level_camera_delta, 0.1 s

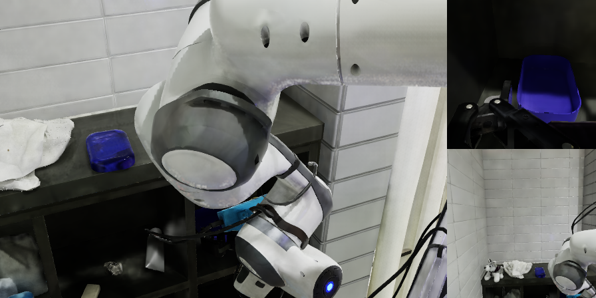R -4 693 852, -50 30 81, 85 2 52, 88. Camera 441, 0 51 86, 100 0 0

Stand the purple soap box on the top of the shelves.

R492512504500497497500
